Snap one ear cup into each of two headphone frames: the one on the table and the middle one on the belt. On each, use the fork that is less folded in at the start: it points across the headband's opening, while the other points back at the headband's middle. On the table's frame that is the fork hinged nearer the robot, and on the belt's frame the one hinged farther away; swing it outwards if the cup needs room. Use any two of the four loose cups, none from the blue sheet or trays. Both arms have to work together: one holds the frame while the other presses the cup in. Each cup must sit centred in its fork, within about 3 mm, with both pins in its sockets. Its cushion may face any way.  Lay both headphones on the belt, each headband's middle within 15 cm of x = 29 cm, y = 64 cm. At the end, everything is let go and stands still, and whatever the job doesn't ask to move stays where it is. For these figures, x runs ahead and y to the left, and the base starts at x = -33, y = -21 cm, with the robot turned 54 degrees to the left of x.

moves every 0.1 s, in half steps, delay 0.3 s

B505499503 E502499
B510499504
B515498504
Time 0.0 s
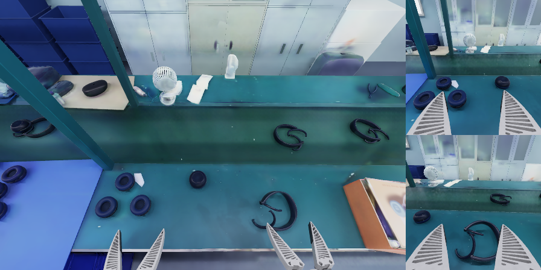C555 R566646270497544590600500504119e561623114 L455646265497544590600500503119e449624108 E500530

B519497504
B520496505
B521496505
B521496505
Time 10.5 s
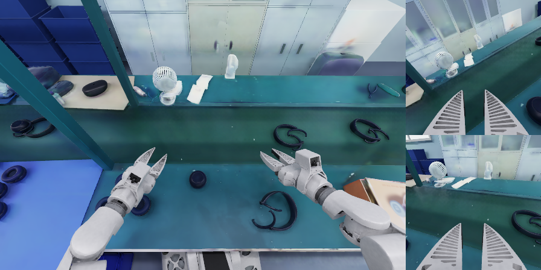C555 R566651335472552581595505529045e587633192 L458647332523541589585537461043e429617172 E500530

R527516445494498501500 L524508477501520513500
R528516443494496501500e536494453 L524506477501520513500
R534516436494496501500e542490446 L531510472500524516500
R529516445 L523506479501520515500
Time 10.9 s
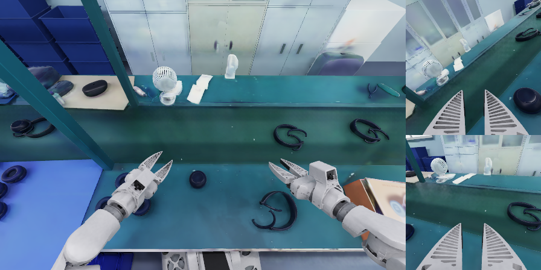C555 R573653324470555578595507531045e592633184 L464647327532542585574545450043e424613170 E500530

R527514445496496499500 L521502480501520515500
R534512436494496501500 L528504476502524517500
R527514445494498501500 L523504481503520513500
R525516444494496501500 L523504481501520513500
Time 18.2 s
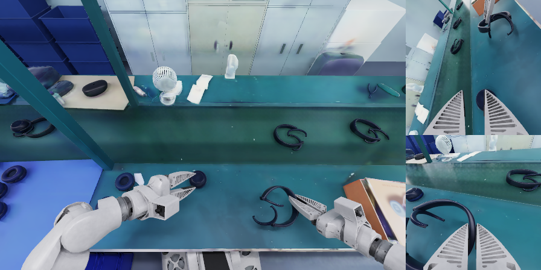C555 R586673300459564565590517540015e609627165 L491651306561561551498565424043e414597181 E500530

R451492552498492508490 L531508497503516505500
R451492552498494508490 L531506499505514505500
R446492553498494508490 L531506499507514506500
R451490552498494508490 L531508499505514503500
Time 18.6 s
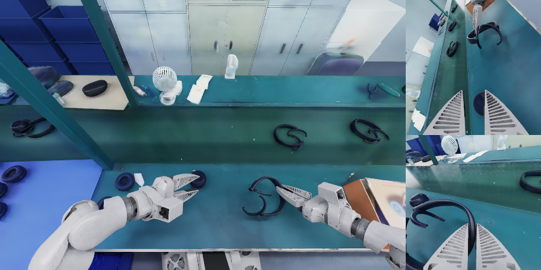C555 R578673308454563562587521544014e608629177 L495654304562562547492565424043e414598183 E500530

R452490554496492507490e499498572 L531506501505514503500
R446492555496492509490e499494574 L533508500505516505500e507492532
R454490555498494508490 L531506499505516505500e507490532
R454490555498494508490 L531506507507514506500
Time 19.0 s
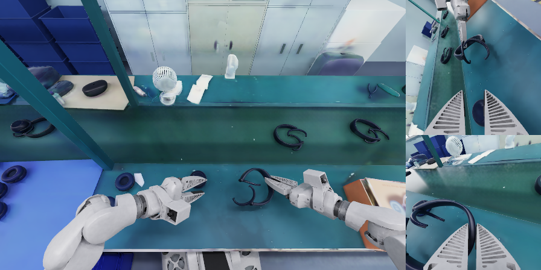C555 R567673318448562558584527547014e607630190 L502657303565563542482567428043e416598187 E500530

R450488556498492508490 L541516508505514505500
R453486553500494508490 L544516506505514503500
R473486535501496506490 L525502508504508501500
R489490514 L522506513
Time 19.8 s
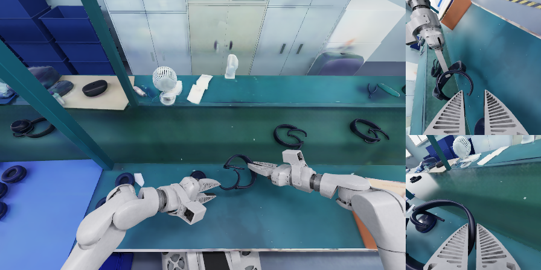C555 R553673333439560552578535552014e603628210 L514665302567566534466568434043e421599198 E500530

R496494501 L510502509
R496496501e513496499 L510504511
Re515496497 L510504509
R508502500 L510502509
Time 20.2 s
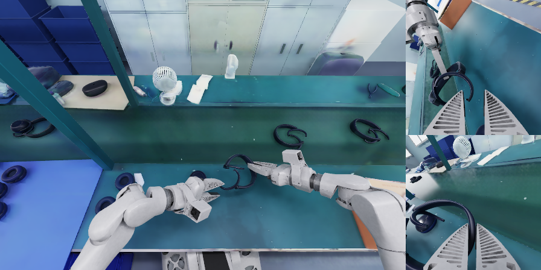C555 R552672333439560552578535552014e604628210 L518668304567566534466568435043e424600200 E500530

R501502496 L510504509
R501502496 L512504509
L508500508
L504496507
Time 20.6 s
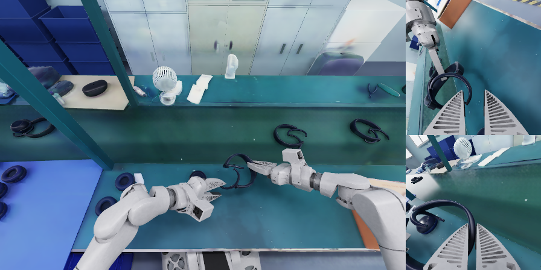C555 R552672333438559552578535552014e605627210 L519670305567566534466568434043e425601201 E500530

L501494504
L501496504
L501496504
L501496504
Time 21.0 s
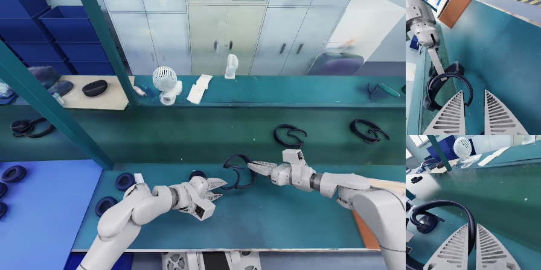C555 R552672333438559552578535552014e605627210 L520670305567566534467568435043e426601202 E500530

L501496502
hold
hold
L502496499500500502460
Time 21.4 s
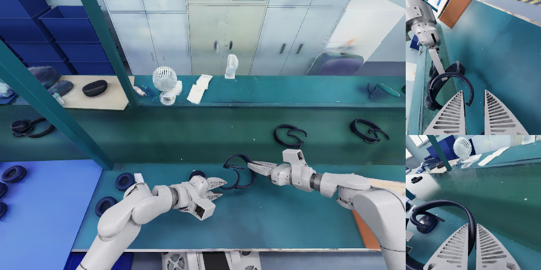C555 R552672333438559552578535552014e605627210 L521670306567566534467568435043e426601202 E500530

L503492497499498504460
L500494498499498504478
L500498498500500502492
L500498500500500500492
L500498500500500500492
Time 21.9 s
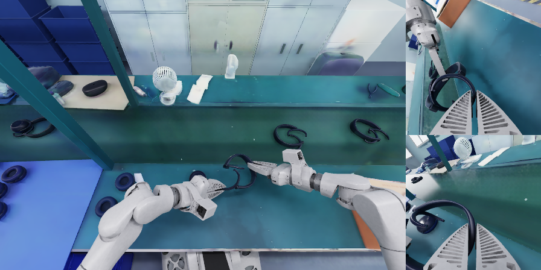C555 R552672333438559552578535552014e605627210 L521669305566567534465567435009e426601202 E500530

L499500496507488497492
L500500492513474497492
L505504481514470495492
L506506477514470493492
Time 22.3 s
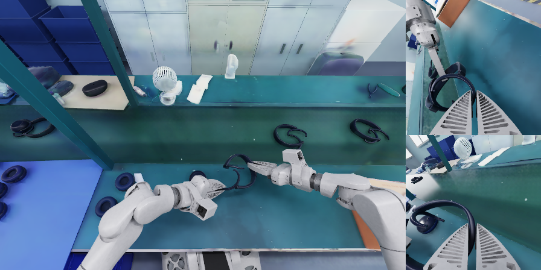C555 R552672333438559552578535552014e605627210 L521669306565567536466568435009e426602200 E500530

L507508477514470493492
L507508477514472493492
L507508477514472493492
L507508479514470495492
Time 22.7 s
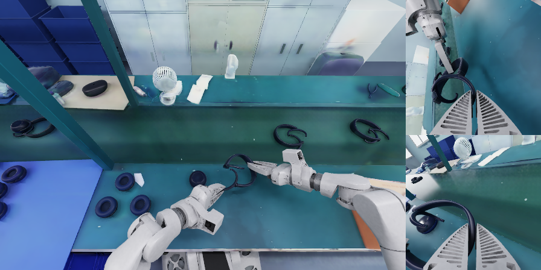C555 R552672333438559552578535552014e605627210 L521669305555559559483577439008e426611183 E500530

L509510480512470495492
L508510481512470493492
L508508485508482494492
L505506489501494496492
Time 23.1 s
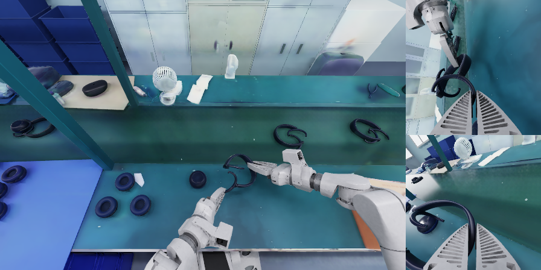C555 R552672333438559552577535552014e605627210 L521669303545551574495584445008e430617172 E500530

L503502497
hold
hold
hold
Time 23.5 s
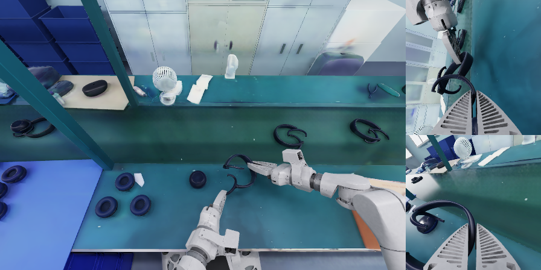C555 R552672333438559552578535552014e605627210 L522670301538546580503586449008e435622166 E500530

L500500498500500500540
L500500498500500500540
L500502498500500500540
L500502498500500500540
L498502500498500500540
L498502500500500500540
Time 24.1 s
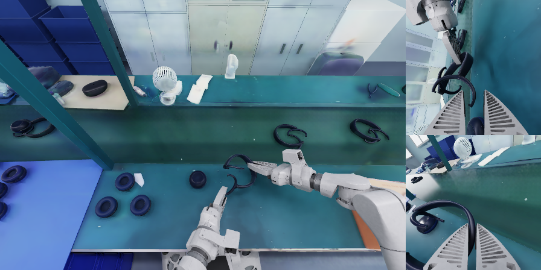C555 R552672333438559552578535552014e605627210 L522670301538546580503586449047e436622166 E500530

L498500500500500500532
L498500500500500500518
L500502500500500500506
hold
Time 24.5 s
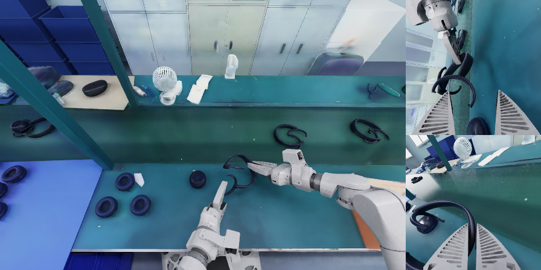C555 R552672333438559552578535552014e605627210 L522670301538546580503586449104e436622166 E500530

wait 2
L493490484
L487482470
L474478455496498499500
L461476448494496499500
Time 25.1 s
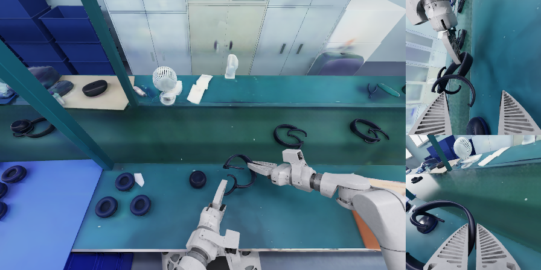C555 R552672333438559552578535552014e605627210 L522669300538545581503586450115e434621165 E500530

L469482456
L456496477491490494500
L435502497487484487500
L444504501488486489500
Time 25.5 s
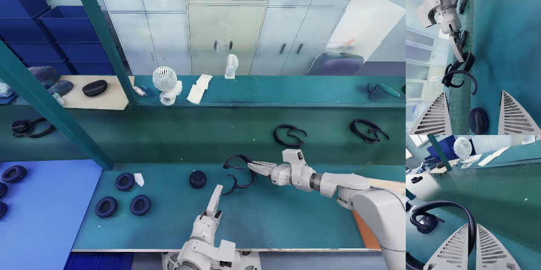C555 R552672333438559552578535552014e605627210 L516664293537546580504586449115e430619159 E500530

L446506502488484491500
L435504505485482486500
L443502507487484487500
L445504506486484489500
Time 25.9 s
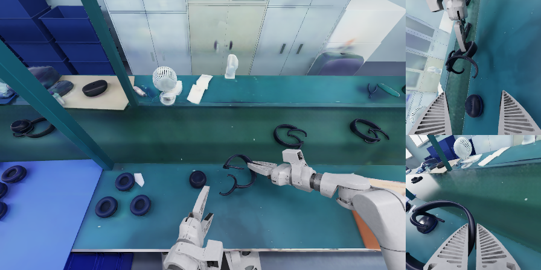C555 R552672333438559552578535552014e605627210 L505664292533550580515581443115e428616154 E500530

L437502508485482486500
L443500507489484487500
L445502507488482489500
L435506507485480486500
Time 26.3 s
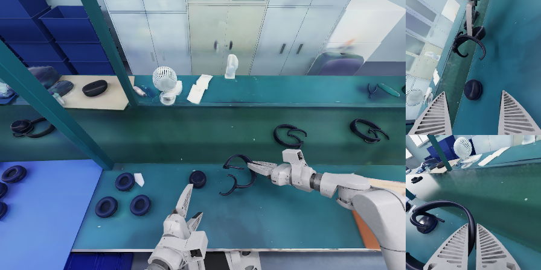C555 R552672333438559552578535552014e605627210 L492664294528555579530573438115e427615152 E500530

L442500511487484487500
L442502511486484489500
L433500513487482487500
L440498512488482489500
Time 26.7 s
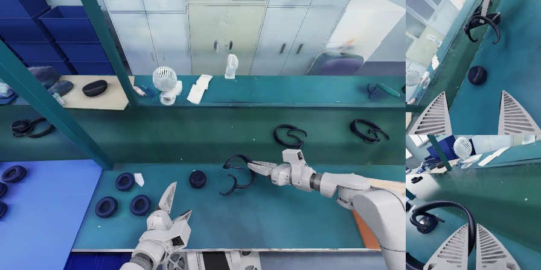C555 R552672333438559552578535552014e605627210 L478665295523561576545562436115e427615152 E500530

L442500511488482489500
L433498513487482487500
L440498512489484487500
L441498515489482487500
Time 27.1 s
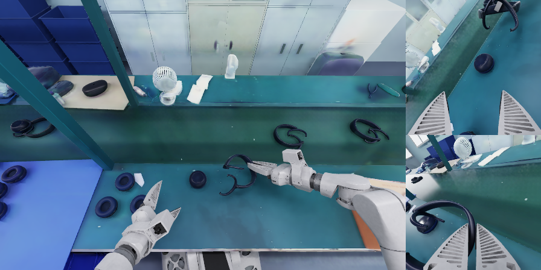C555 R552672333438559552578535552014e605627210 L467665297520566573556553437115e426615155 E500530

L435500513487480487500
L440496512488484489500
L440496512489484487500
L431496514487482487500
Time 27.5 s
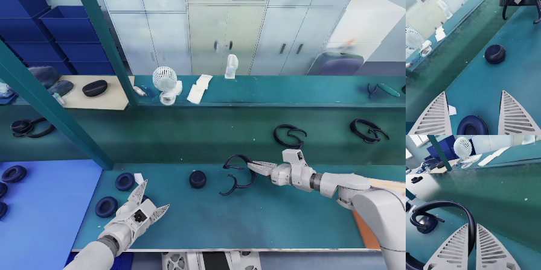C555 R552672333438559552578535552014e605627210 L452666299517571568570540441115e425614160 E500530

L439496514488482489500e479476536
L439494516488482489500
L429496514487482487500
L440494512488484489500
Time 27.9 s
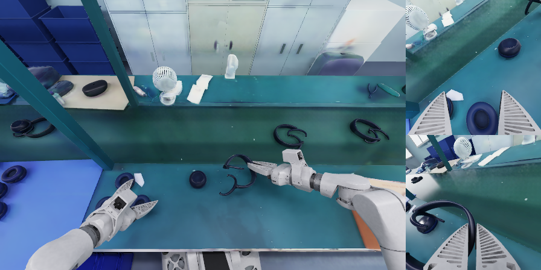C555 R552672333438559552578535552014e605627210 L441667301516575564579529446115e423612166 E500530

L435492513488482489500
L440496512487482487500
L441494513488484489500e475458537
L467492511495492495500e479466520
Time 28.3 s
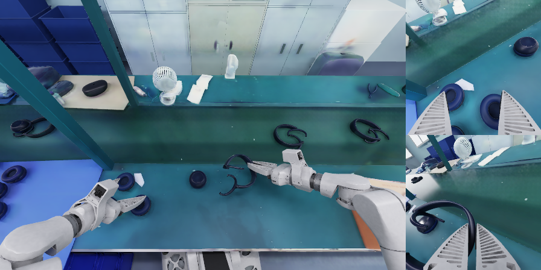C555 R552672333438559552578535552014e605627210 L427667303515580558588516455115e419606173 E500530

L463492508497492497500
L470500505493492494500
L472498506493492494500
L476494507495492495500
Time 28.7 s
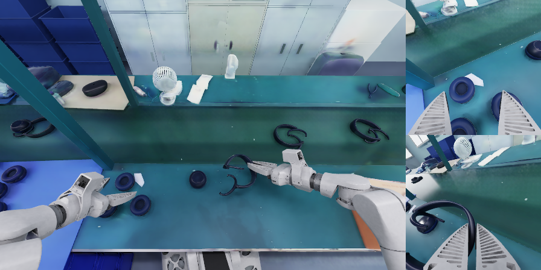C555 R552672333438559552578535552014e605627210 L418667304515583554592508461115e415601179 E500530

L483496504497494495500
L487496503497496495500e488476507
L489498502e486474507
L477494503498494500500
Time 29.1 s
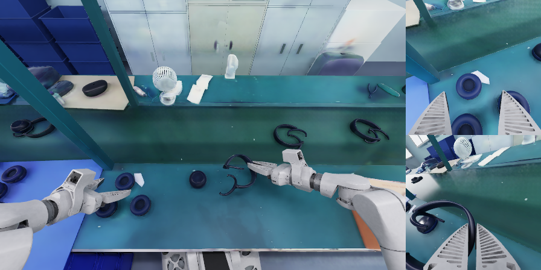C555 R552672333438559552578535552014e605627210 L413667305515584552594504466115e414597182 E500530

L483496502496496499500
L489498502497496497500
L493496503
hold
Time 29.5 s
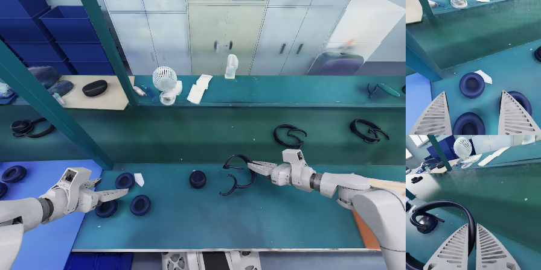C555 R552672333438559552578535552014e605627210 L411667306516585550595501468115e412595184 E500530

L504498501
L504498501
L504498501
hold
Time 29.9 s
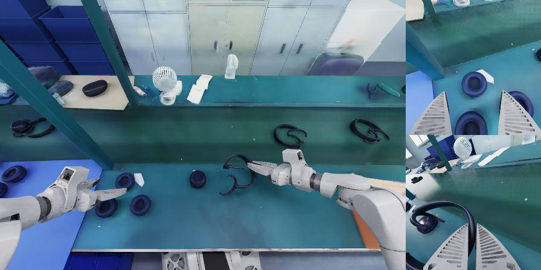C555 R552672333438559552578535552014e605627210 L409667306516585550595501469115e412594185 E500530

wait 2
L505524514
L510548527
L509534521
L504526519
L501532523
